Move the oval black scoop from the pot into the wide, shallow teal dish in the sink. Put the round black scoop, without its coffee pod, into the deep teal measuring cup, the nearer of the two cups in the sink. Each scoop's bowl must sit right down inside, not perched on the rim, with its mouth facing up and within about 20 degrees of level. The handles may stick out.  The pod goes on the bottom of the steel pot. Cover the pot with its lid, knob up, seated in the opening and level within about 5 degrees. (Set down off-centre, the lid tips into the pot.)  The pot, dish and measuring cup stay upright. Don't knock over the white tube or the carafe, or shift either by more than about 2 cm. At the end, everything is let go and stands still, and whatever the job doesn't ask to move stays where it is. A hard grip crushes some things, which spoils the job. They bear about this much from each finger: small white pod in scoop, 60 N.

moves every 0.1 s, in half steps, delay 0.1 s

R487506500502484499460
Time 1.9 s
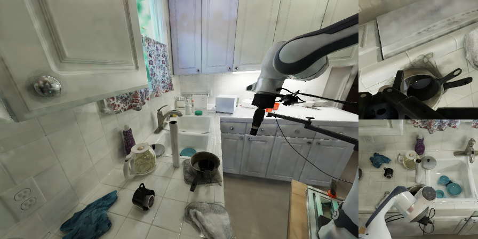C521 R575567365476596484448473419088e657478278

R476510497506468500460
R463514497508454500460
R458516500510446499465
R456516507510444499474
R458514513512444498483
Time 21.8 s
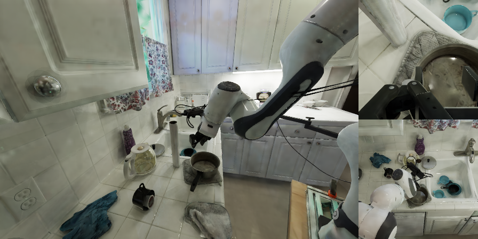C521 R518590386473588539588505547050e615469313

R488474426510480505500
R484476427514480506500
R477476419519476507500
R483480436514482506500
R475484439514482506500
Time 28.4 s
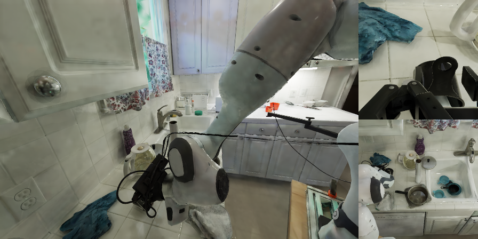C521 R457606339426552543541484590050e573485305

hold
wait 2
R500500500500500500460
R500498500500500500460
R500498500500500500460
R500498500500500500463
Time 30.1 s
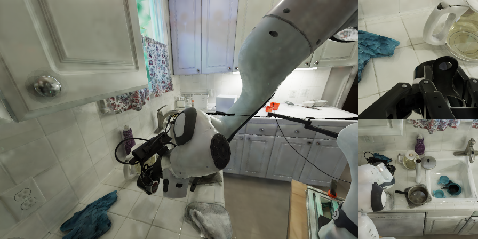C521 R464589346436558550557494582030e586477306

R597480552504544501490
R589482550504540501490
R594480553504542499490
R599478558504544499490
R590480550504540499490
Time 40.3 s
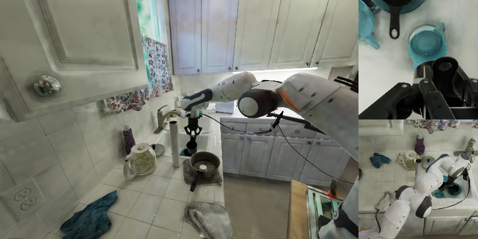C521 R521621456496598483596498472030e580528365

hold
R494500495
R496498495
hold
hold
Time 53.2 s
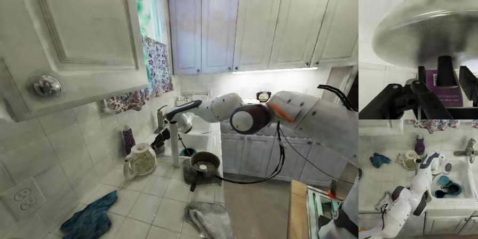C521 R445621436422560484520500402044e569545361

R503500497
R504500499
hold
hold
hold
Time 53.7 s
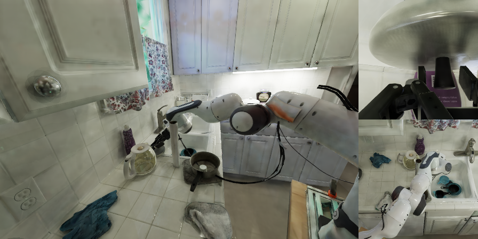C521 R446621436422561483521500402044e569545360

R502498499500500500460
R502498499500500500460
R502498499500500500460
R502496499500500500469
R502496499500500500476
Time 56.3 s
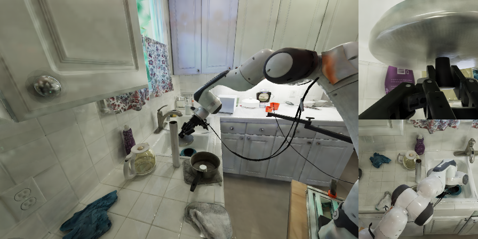C521 R498600433428564473534498406023e596501359

R573458430503490503490
R571458424506492505490
R565460424506492505490
R560462415504494505490
R553462406502496508490
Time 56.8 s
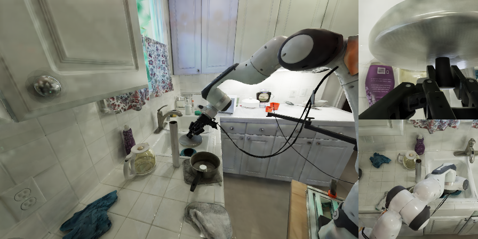C521 R510597424430565469539498408023e602492353

R545464409502498508490
R540468404504496507490
R537470401504496507490
R532470405505496509490
R528476401503496510490
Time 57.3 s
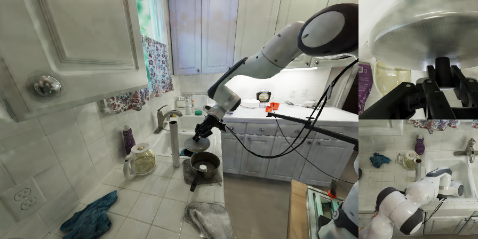C521 R519595408432565466542497409023e606482342

R523480405504496511490
R519484413504496511490
R513484431505498509490
R507492448505498509490
R503498461505500509490
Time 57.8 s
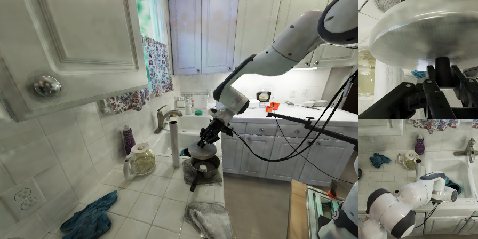C521 R524595393432563463545496411023e608477334

R499504471505500509490
R499506477507500508490
R497504482507500508490
R496502487506502506490
R495502489508502506490
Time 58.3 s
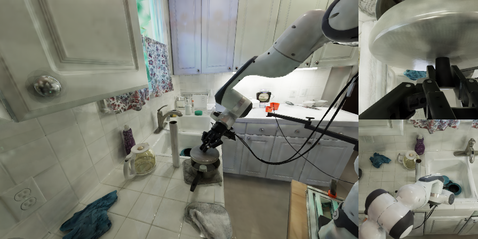C521 R526598387431562461546496411023e609476333

R493502490508502506490
R493504492508502506490
R493500496508502506490
R490498501508504506490
R489494505510504505490
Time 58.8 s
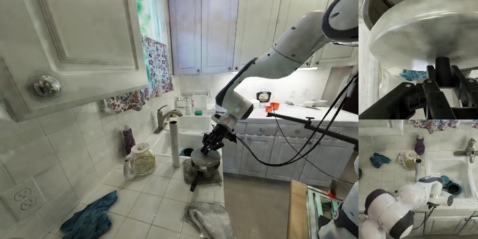C521 R526600384431561460547495412023e609476333

R490494507510504505490
R490494507510504505490
R490494507510504505490
R493494504507502504490
R498494501
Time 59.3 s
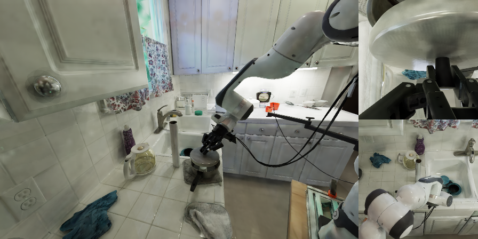C521 R525600385430560462546498411023e608476333

R500494500
R502496501
hold
hold
hold
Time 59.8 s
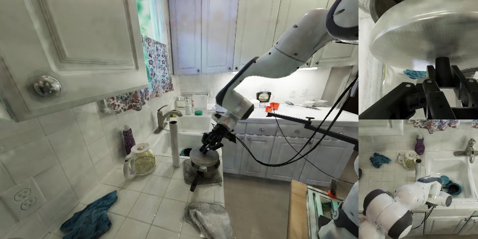C521 R525599385429561464546500411023e609476331

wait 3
R498512501
R500522500
R500532500
R499536502
R497536503
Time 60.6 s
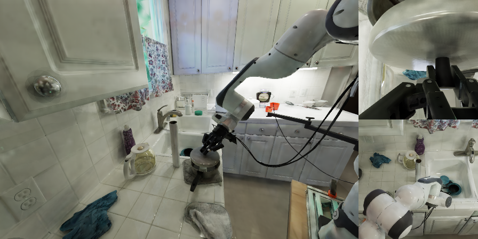C521 R526600385429561464546500411023e609476332

R495534506
R495532506
R494530506
R494528508
R492522509
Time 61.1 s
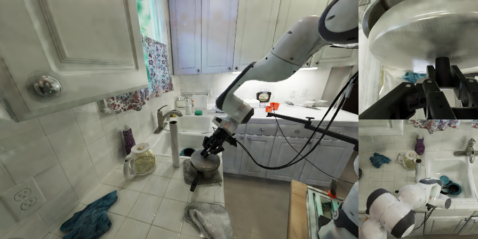C521 R526604384429561464546500411023e608477334

R492516509
R492514509
R492514509
R492514509
R492514509
R494512506
R495510506
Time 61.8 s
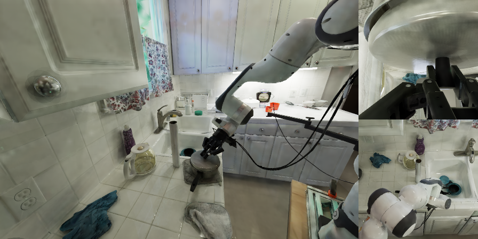C521 R526606385429561464546500411023e608478336

R497508503
hold
hold
hold
hold
R499500498499500498536
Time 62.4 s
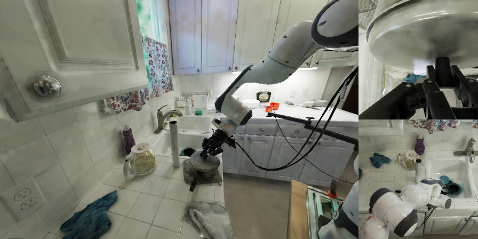C521 R525607385429560464546500411023e607479337

R499500498499500498536
R499498498499500498536
R500498500499500498528
R524470509499500498519
R546442521499502498511
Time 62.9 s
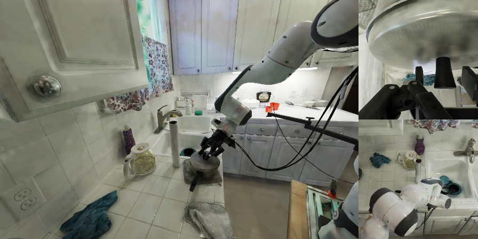C521 R525607385429560464546500411053e607479337

R570418531
R587398532
R597390531
R601392528
R574422511
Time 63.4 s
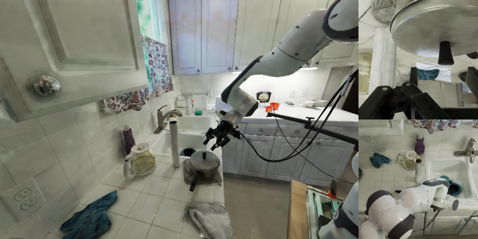C521 R535596394429561466545502411060e611476332

R547450496493498498500
R524474482493498498500
R514486479493496498500
R514490479493496498500
R514490479493496496500
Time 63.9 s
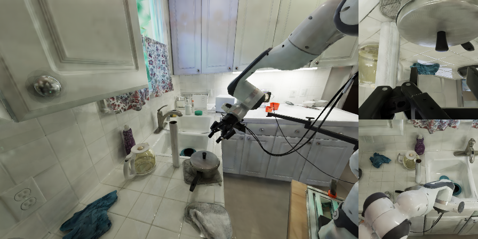C521 R541589396428561466545502411060e614474329

R512490486495498497500
R512490492
R509490495
R508492498
R503498497
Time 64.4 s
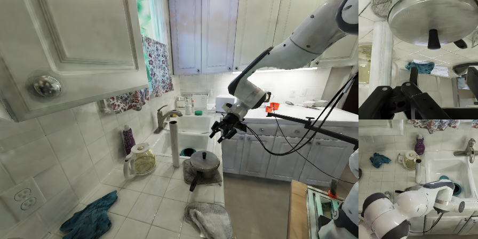C521 R543588395429561463546500411060e615473328

hold
R499504496
hold
hold
hold
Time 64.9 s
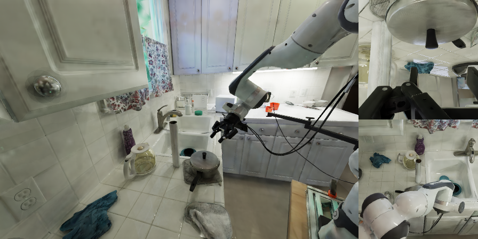C521 R543587394429561463546499411060e615473327

hold
hold
hold
hold
hold
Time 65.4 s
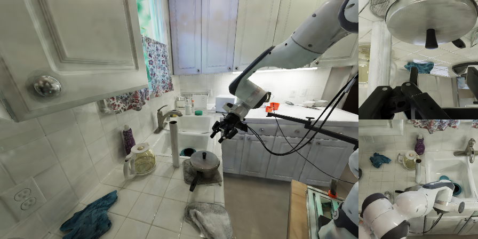C521 R543587394429561463546499411060e615473327

hold
hold
hold
hold
hold
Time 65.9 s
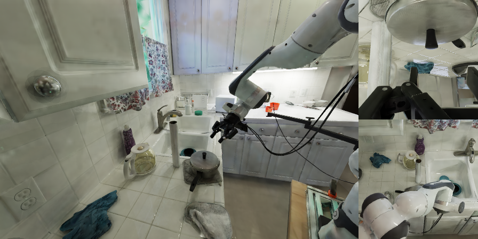C521 R543587394429561463546499411060e615473327

hold
hold
R499500504
R499500504
done
